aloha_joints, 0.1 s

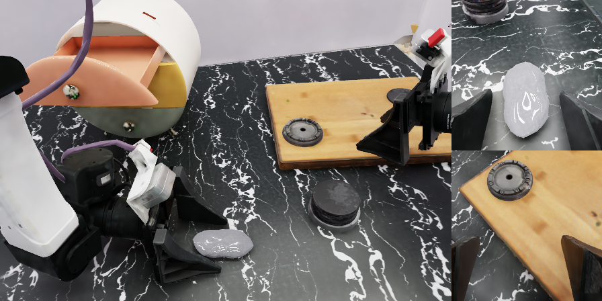R joints -16 87 27 27 -54 -24, 345 -266 82, 69 64 -33, 67 -74 -3, 89. L joints -27 124 28 76 73 18, 210 20 19, -18 -98 -9, -98 18 2, 74. Camera -49 4 433, 73 -3 -68, -10 -99 -6
[-0.470, 2.156, 0.481, 1.328, 1.276, 0.309, 0.84, -0.273, 1.523, 0.479, 0.474, -0.936, -0.417, 1.00]

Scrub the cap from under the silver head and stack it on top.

[-0.470, 2.156, 0.481, 1.325, 1.276, 0.309, 0.83, -0.314, 1.706, 0.634, 0.655, -0.642, -0.215, 1.00]
